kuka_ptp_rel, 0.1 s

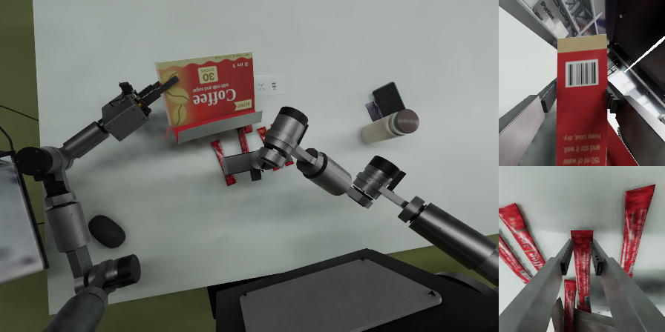R joints 141 -114 -130 -65 15 114 -130, 402 -2 23, 10 -1 -100, 1 100 -1, 22. L joints -102 -88 88 -87 -89 64 31, 622 160 167, 46 -89 3, -58 -28 77, 45. Torso joints 577. Base. Camera 342 104 723, 6 -15 -99, -22 -97 13

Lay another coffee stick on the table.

R: PTP_REL {A1 0.45, A2 -0.55, A3 0.59, A4 1.57, A5 0.87, A6 0.24, A7 -1.00}
R: GRIP(0.0)
L: GRIP(38.7)
